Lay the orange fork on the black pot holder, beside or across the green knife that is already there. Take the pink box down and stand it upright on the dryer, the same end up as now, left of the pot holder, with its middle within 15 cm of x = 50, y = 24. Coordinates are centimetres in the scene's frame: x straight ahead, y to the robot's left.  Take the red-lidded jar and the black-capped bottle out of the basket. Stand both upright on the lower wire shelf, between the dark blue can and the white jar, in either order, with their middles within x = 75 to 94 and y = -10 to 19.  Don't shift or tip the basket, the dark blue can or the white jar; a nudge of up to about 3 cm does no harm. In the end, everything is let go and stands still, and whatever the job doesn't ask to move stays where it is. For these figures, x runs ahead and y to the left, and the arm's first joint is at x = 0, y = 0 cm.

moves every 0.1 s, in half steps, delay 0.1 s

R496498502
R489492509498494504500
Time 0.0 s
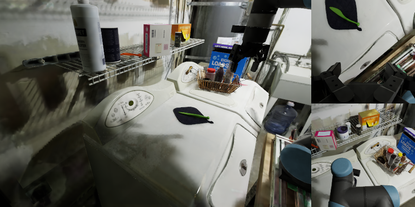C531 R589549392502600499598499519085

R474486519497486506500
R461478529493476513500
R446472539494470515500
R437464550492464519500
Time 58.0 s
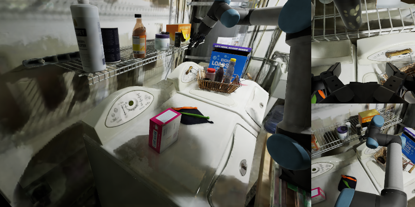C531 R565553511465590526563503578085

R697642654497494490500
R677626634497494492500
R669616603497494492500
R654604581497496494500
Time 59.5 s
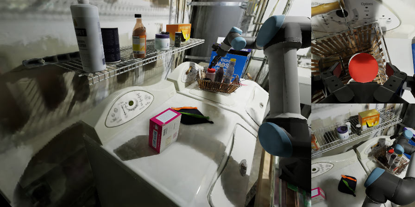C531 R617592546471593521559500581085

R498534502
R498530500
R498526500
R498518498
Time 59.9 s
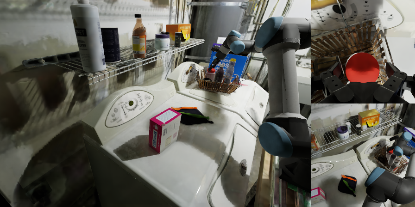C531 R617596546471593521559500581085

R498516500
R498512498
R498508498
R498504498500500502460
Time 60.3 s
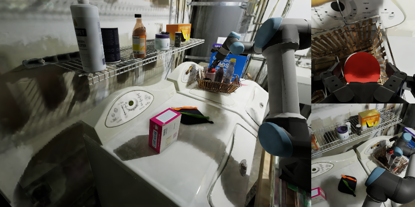C531 R617599546471593521559500581085

R498504498502500502460
R498502500502500500460
R500500498500500500460
R500500498498500500460
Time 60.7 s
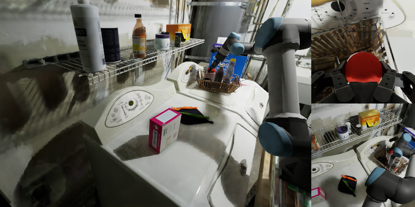C531 R616599546471593522559500581061

R500502498500500500460
R500500500500500500460
hold
hold
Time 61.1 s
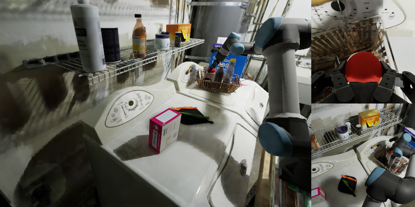C531 R616599546471593522559500581061

hold
hold
R500488500
R500476500
R500466500
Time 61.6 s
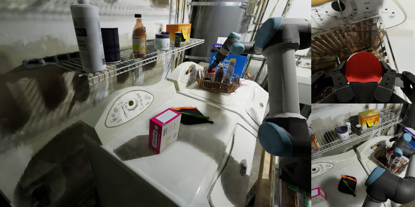C531 R616598546471593521559500581061

R500462502
R500460502
R500458502
R500460500
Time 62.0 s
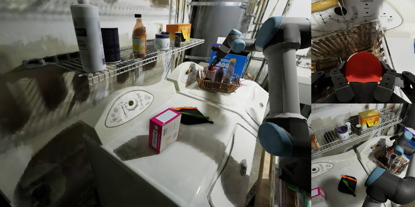C531 R616593546471593521559501581061

R500470502
R500482502
R500488502
R500490500
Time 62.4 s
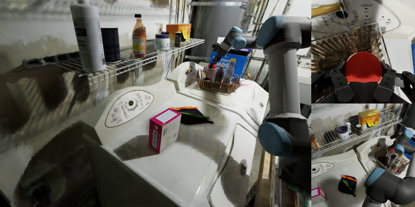C531 R616590546471593521559501581061

R500490500
R500490500
R500494500
R500496500
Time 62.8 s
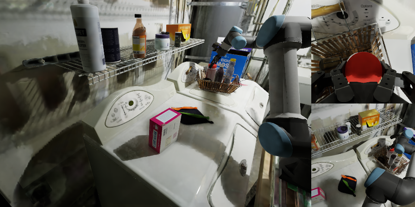C531 R616590546471593521559500581061

hold
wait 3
R492434497505490495490
R474314483517472488490
R466264470522464483490
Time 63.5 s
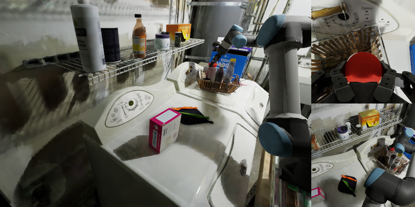C531 R616583546471593522556498583061

R477342475515476488490
R491452489504492496490
hold
R498504500
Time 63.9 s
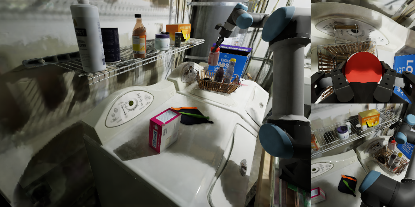C531 R612557542474593526545488589061

R498504500
R498504500
R498504500
R498504500
hold
R474490487
R411456446500504504490
R327410383499506506490
R265372318497508510490
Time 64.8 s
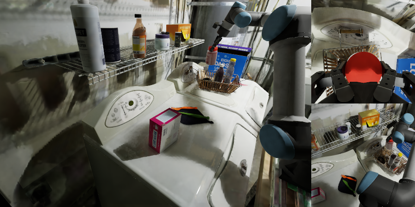C531 R603553537473593526546489588061

R335406364497504506490
R336404334497506508490
R336398300495508511490
R356412322497506508490
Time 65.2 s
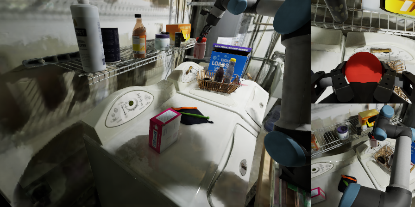C531 R569535508469592525550493587061

R392426333497504508490
R414438347497504506490
R415438341497504508490
R465472426
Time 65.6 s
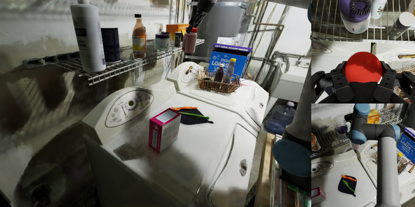C531 R547521476465591524553498585061

R493494479
hold
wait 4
R476496499
R415492494500504502490
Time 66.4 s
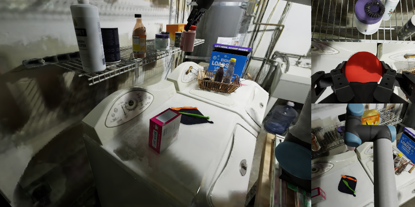C531 R544519470464590524553499585061

R335490483502508504490
R282492465503512508490
R283496449503510510490
R342500454503508508490
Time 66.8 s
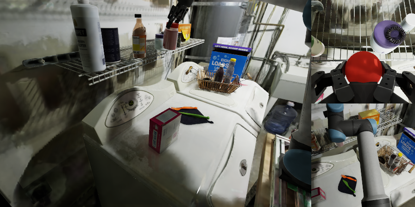C531 R516517465462589527557499582061

R423502475
R479502494
hold
hold
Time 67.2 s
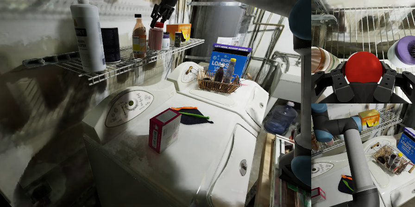C531 R501517461461587529559500581061

hold
R496514502
R495524505
R495532505
R496526504
R496522502
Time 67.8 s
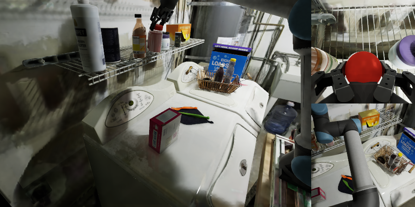C531 R500520462461587529559500580061

R498514502
R498512500498498500490
R498510500
R498508500
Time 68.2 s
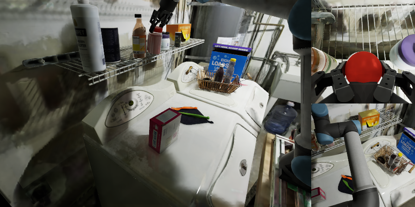C531 R500522462461587529559500581061

R500508502
R502506502
R502506502500500500524
R502506502500500500524
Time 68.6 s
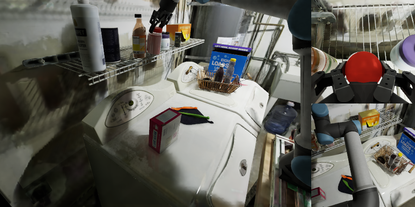C531 R499523462460587528559500581061

R502506502500500498524
R502504500498500498517
hold
hold
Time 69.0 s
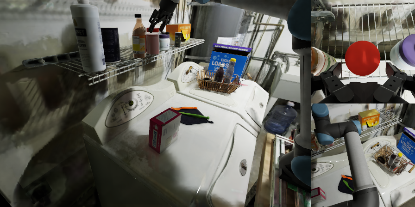C531 R500523462461588528559500581085

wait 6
R507492495
R515484488
R520480484
R522480483
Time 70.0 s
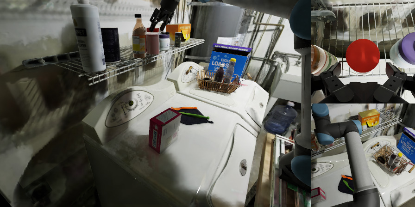C531 R501522461461588528559501581085

R524480483
R524478483
R517484488
R517484488
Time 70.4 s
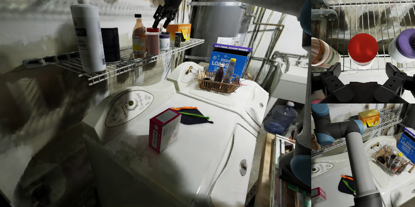C531 R505519458461588528559500581085

R518484486
R524478481
R524478483
R524478483
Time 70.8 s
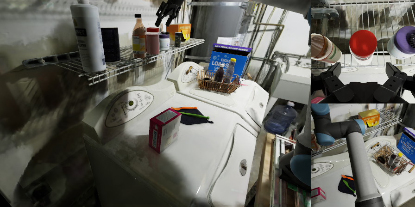C531 R508516456461588528559500581085

R524480483
R516484486
R509492493
R504498498
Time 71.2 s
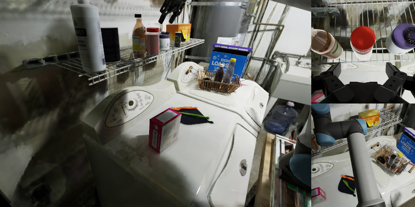C531 R511513453461588528559500581085

hold
R502496498
hold
hold
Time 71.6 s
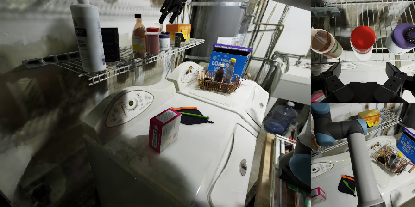C531 R512512453461588528559501581085

hold
hold
hold
hold
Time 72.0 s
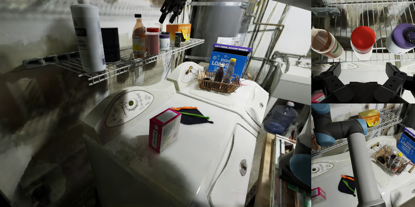C531 R512512453461588528559501581085

hold
hold
hold
hold
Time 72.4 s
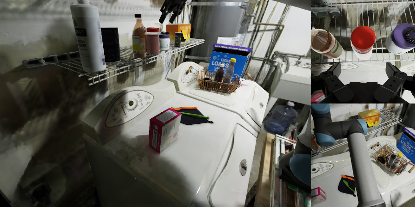C531 R512512453461588528559501581085

hold
hold
hold
hold
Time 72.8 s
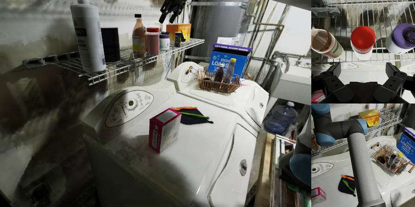C531 R512512453461588528559501581085

done
